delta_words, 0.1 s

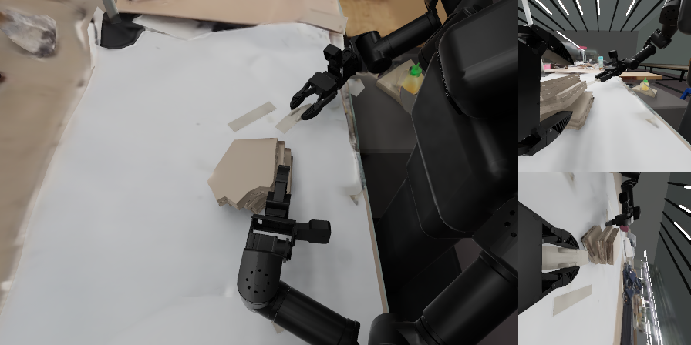R 116 832 758, -69 26 -68, -69 6 72, 40. L 59 791 492, 18 31 93, -5 95 -31, 94. Camera 894, -1 84 54, 100 1 0

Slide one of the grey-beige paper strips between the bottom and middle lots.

R left 19 up 4 ccw 17 tipleft 3 close 40 L left 3 up 9 away 2 tipaway 0
